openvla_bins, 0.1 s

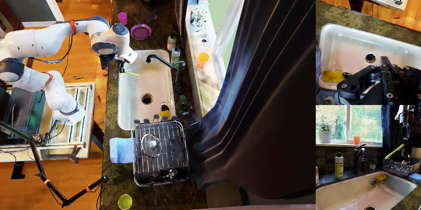R -225 -208 1200, -17 37 91, -28 -90 32, 1. Camera 1303, 1 -45 -89

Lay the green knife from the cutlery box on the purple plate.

126 107 140 133 127 124 0
